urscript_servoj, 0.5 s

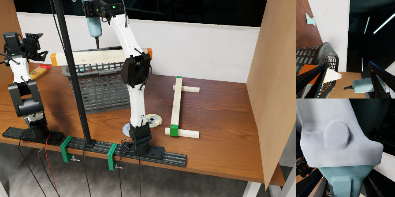R joints 40 97 136 -46 -7 -1, 329 56 569, 68 73 -12, 73 -68 1, 62. L joints 36 44 49 -11 49 -88, 275 304 392, 98 -20 -5, 5 2 100, 86. Camera -777 -413 853, 81 14 -56, 18 -98 1
servoj([0.7033, 1.6999, 2.3662, -0.7963, -0.1165, -0.0182]) # right
rq_move(95) # right
servoj([0.6342, 0.7600, 0.8554, -0.1909, 0.8629, -1.5383]) # left
rq_move(32) # left

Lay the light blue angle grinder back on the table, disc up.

servoj([0.5292, 1.5076, 1.7511, -0.3221, -0.5076, 0.7781]) # right
rq_move(200) # right
servoj([0.1545, 0.8656, 1.3722, -0.7213, 0.5003, -0.8290]) # left
rq_move(29) # left
